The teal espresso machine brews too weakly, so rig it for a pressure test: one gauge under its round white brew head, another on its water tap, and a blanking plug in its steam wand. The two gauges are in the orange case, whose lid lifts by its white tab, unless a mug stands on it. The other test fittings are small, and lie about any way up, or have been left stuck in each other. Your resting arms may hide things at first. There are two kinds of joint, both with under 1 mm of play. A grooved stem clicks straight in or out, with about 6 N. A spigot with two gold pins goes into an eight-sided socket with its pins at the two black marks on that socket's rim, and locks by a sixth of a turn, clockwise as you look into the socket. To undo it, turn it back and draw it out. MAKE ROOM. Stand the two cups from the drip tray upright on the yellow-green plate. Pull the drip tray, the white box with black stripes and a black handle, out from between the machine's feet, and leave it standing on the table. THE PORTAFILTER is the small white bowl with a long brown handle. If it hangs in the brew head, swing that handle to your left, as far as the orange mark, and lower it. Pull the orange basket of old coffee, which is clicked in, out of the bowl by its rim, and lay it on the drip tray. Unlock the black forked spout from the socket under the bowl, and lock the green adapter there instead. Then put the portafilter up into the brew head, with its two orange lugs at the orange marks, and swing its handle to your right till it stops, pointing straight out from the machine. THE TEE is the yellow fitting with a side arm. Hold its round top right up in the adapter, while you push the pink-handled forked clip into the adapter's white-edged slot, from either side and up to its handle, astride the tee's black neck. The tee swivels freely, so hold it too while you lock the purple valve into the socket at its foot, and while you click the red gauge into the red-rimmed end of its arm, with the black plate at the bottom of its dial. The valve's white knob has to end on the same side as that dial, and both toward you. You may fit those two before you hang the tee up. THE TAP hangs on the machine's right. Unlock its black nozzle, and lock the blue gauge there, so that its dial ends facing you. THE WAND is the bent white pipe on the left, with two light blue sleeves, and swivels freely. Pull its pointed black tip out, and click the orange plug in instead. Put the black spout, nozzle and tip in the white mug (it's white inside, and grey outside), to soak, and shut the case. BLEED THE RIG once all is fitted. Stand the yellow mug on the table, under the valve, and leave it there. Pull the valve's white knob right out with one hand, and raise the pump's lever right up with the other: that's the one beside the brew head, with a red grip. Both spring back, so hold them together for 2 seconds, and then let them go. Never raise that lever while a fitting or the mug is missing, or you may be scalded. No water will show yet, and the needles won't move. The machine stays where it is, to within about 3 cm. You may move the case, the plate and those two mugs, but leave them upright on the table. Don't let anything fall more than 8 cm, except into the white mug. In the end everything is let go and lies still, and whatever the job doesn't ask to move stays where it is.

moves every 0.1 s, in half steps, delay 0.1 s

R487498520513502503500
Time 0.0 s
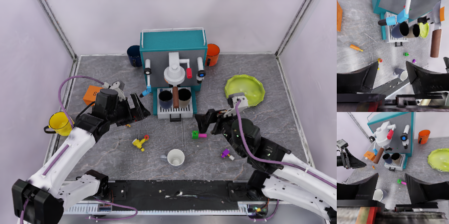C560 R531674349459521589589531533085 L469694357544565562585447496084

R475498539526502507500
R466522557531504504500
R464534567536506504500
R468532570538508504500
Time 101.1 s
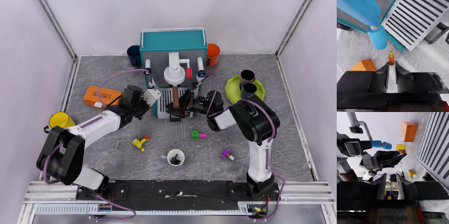C560 R494703371403500525500600500032 L469718379532570564566532432015

L498454523524488490490
L498454523524488490490
L500458522521490492490
L502466521517494494490
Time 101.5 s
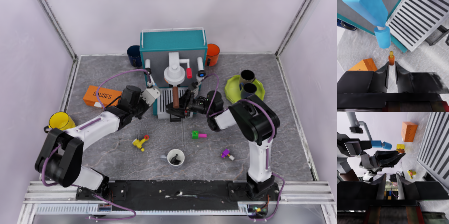C560 R494703371403500525500600500032 L468715380532567568568533435015

L504482516512496496490
L502494508506498499490
hold
hold
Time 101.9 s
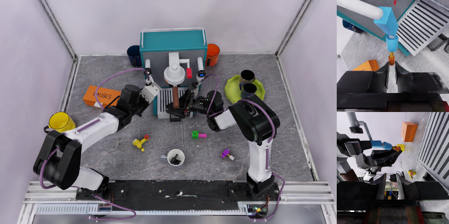C560 R494703371403500525500600500032 L468712382531561573571536439015

hold
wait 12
L498504496496500500490
L496506493492498502490
L496506493492498502490
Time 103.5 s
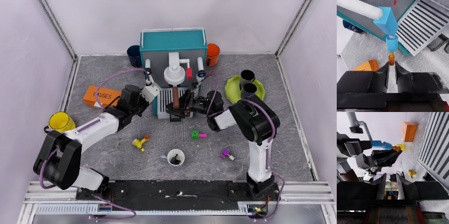C560 R494703371403500525500600500032 L468712382531562573571536439015

L498500496494498501490
L507488505
L514478511
L516476514
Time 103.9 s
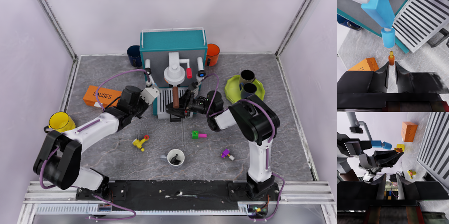C560 R494703371403500525500600500032 L467714380529566570570535438015

L516474519504498496490
L511478517504498496490
L508482516503496496490
L508482516503496496490
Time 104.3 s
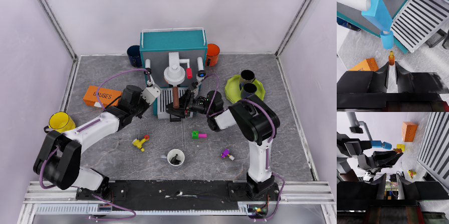C560 R494703371403500525500600500032 L468713380530566569570535437015

L508482516503496496490
L508482516504498496490
L505488511
L503496505
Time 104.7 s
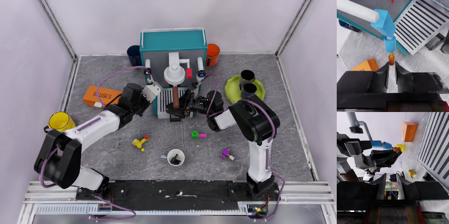C560 R494703371403500525500600500032 L469712381530565570571534438015

L502498504
L502496504
L502496504
L502494504
L501496502
L501496502
L501496502
hold
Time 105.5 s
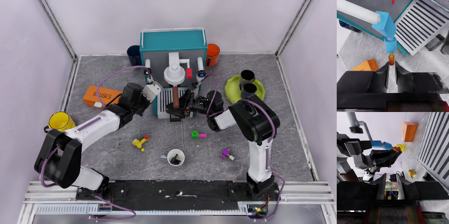C560 R494703371403500525500600500032 L469711381530565570571534438015

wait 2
L503496501
L504494503501500497490
L506492504502500495490
L509492504501500493490
L508494503501500493490
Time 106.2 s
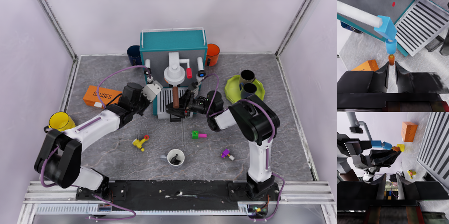C560 R494703371403500525500600500032 L470711382531563571571534439015

L505494502
L504496500
hold
hold
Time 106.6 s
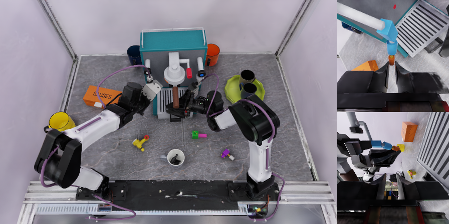C560 R494703371403500525500600499032 L470710382531563572572533440015

L504496500
L507494501498500496490
L511488504
L513486504501500497490
L513486504
L512488505501502497490
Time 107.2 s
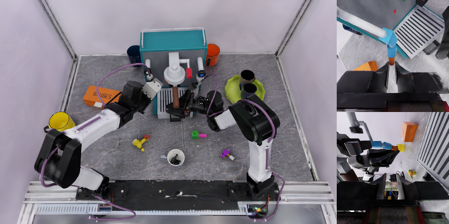C560 R494703371403500525500600499032 L471708383532562572573532440015

L513484507
L516480510504502496490
L514480511505502497490
L513480512507502496490
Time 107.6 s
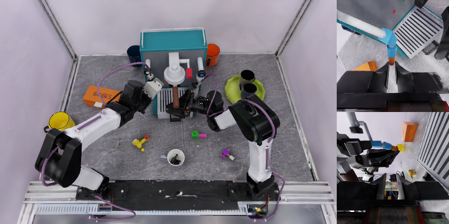C560 R494703371403500525500600499032 L472708383532563571573531439015

L512480510507502496490
L512480510507502496490
L512480510507502496490
L512480510507502496490
L512480510507502496490
L510482511507502496490
L509484509505500497490
L509484509505500497490
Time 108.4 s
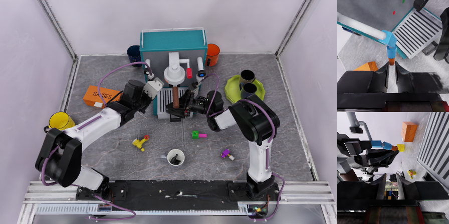C560 R494703371403500525500600499032 L472708383532563571573532439015

L516470514512502492490
L522458518516504487490
L526448521520506486490
L532436524524508481490
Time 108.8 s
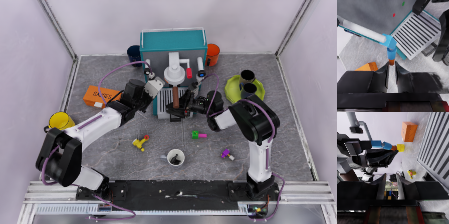C560 R494703371403500525500600499032 L473707384532562572573532439015

L537424529528508479490
L543412532533510477490
L547400537536512473490
L553390538539512471490
L559378542543514470490
L565368546544514467490
L565368546544514467490
L565368546544514467490
L565368546544514467490
L565368546544514467490
L565368546544514467490
L565368546544514467490
L565368546544514467490
L565368546544514467490
L565368546544514467490
L565368546544514467490
L565368546544514467490
L565370546544514467490
L565368546544514467490
L565368546544514467490
L565368546544514467490
L565368546544514467490
L565368546544514467490
L565368546544514467490
L565370546544514467490
L565368546544514467490
L565370546544514467490
L500500500500500500490
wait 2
L503496501
L503496501502500499514
L503496501502500499512
L503496501502500499511
L492514493495500503500
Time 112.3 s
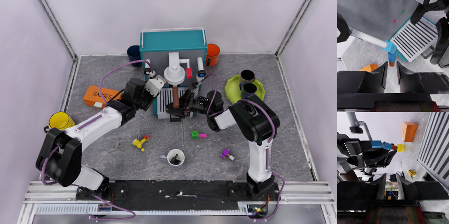C560 R494703371403500525500600499032 L475704385534558574573533440026

L481532485489498505500
L480534483487498506500
L482534482487498506500
L484532481488498508500
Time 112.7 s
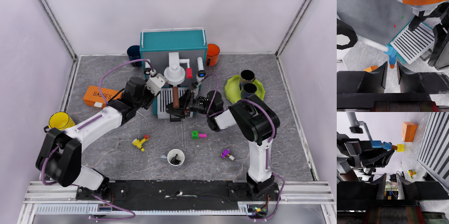C560 R494703371403500525500600499032 L476702386535557574573533440026

L485530483490498507500
L486526485491498504500
L488520490493498504500
L494508496
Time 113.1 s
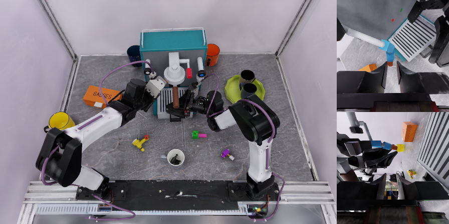C560 R494703371403501525500600499032 L475706384534561572572532439026

hold
L501496502
L502496504
L502496504
L502496504
L502496504
L502496504
L502496504
L502496504
L502496504
L502496504
L502496504
L502496504
L502496504
L502496504
L502496504
L501496502
L501496502
L501496502
L492486484
L483476466498498501500
L481460462503494496500
